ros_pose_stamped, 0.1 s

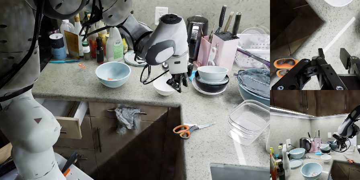R 590 -187 154, 31 -6 -95, 92 -22 32, 32. Camera -208 -515 766, 65 47 -60, 58 -81 0
pose: {position: {x: 0.5902, y: -0.1869, z: 0.1536}, orientation: {x: 0.773, y: 0.613, z: 0.107, w: 0.121}}
gripper: {position: 0.0320}

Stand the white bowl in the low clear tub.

pose: {position: {x: 0.5866, y: -0.1475, z: 0.1545}, orientation: {x: 0.771, y: 0.611, z: 0.112, w: 0.139}}
gripper: {position: 0.0322}
